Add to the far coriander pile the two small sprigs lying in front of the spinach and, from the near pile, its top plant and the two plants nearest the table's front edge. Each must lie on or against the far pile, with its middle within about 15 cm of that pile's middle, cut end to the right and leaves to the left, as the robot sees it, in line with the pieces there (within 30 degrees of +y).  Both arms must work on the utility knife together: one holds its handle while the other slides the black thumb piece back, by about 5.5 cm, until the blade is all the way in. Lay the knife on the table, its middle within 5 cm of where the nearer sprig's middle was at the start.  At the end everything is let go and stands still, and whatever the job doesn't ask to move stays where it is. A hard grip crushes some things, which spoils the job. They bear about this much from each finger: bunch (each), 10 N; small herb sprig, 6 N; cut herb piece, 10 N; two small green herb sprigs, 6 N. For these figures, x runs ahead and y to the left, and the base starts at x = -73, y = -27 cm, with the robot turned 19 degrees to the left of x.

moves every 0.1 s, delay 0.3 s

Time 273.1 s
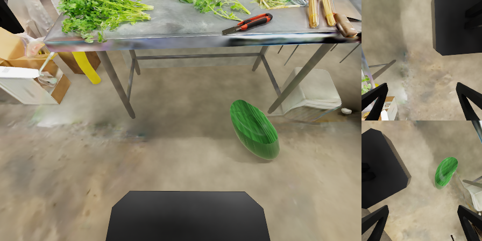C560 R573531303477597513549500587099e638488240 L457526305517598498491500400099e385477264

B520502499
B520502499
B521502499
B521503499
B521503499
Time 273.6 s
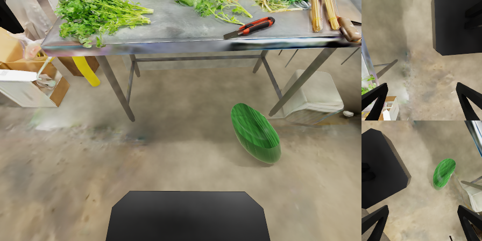C560 R575531303477597513549500587099e641488240 L459526304517598498491500400099e387478264

B520503499
B520503499
B520503499
B520503499
B520503499
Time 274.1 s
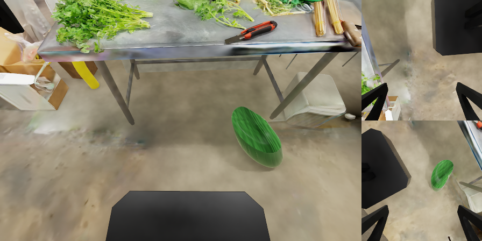C559 R572533305477597513548500588099e638490243 L455528306517598498492500400099e384479265

B520503499
B520503499
B520503499
B520503500
B520503500
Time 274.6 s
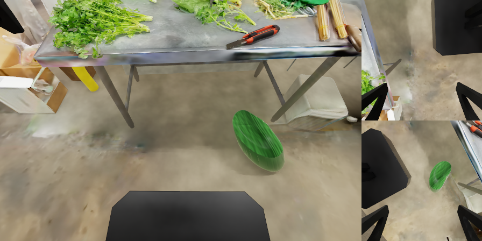C560 R575531304477597513548500588099e640488241 L458526305517598498492500400099e387478264

B520503499
B520502499
B520502499
B520502499
B520503499
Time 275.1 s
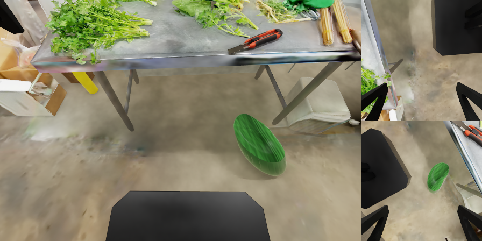C560 R573531307477597513549500587099e639488244 L457526308517598498491500400099e385478267

B520503499
B520503499
B520503499
B520503499
B520503499
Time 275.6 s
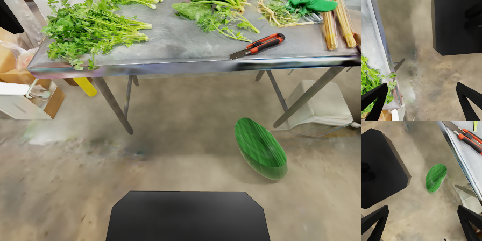C560 R573530305477597512547500588099e639487242 L456525304517598499493500400099e385477262

B520503499
B520503499
B520503499
B520503499
B520503499
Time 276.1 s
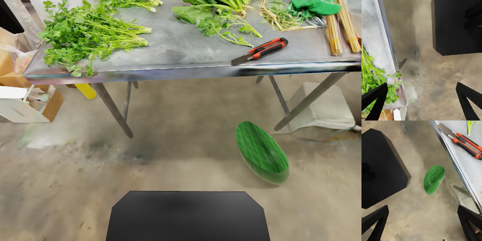C560 R575533310477597513548500588099e641490248 L458528311517598498492500400099e387480269

B520503499
B520503500
B520503500
B521502499
B521502499
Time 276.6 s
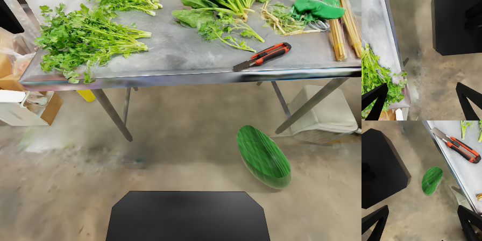C560 R572532304477597513548500588099e638489242 L455527305517598498492500400099e384479263

B521502499
B520503499
B520503499
B520503499
B520503499
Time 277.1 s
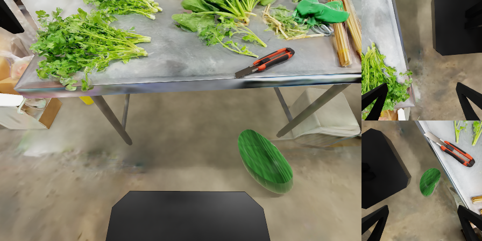C561 R574529305477597513548500587099e639486242 L457524306517598498492500400099e386476265

B520503499
B520503499
B520503499
B520503499
B520503499
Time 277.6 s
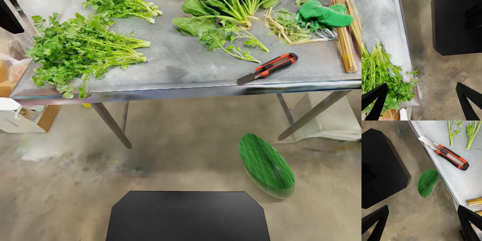C559 R576532309477596513548500588099e642489246 L459527309517598498492500400099e388479268

B520503499
B520503500
B520503499
B520503499
B520502499
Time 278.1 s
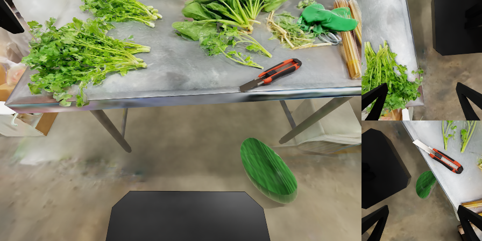C560 R574533306477596512547500588099e640490244 L457528306517598499493500400099e386479264

B520502499
B520502499
B520503499
B520503499
B520503499
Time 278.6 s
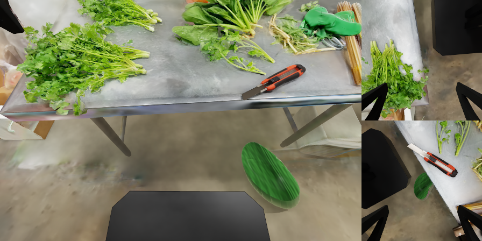C559 R575529305477596513549500587099e640486242 L458524307517598498491500400099e386476267

B520503499
B520503500
B520503499
B520503499
B520503499
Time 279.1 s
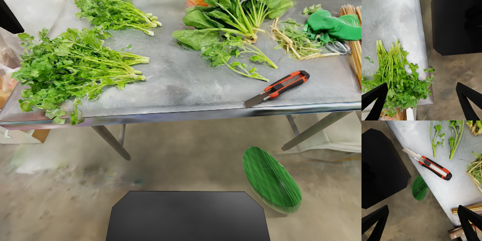C560 R574527310477596512548500588099e640484248 L457522311517598499492500400099e386474269

B520503499
B520503499
B520503499
B520503499
B520503499
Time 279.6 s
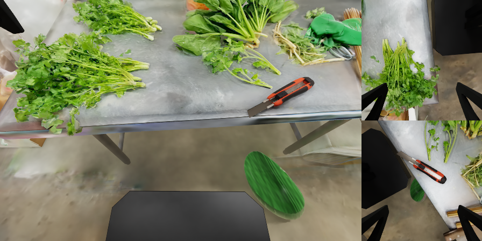C560 R574531305477596513548500588099e639488243 L457527306517598498492500400099e385478265

B520503499
B520502499
B521502499
B521502499
B521503499
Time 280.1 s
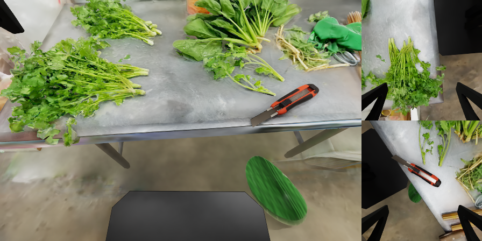C560 R569532306477596513549500587099e635489243 L453527307517598498491500400099e381479266

B520503500
B520503500
B520503499
B520503499
B520503499
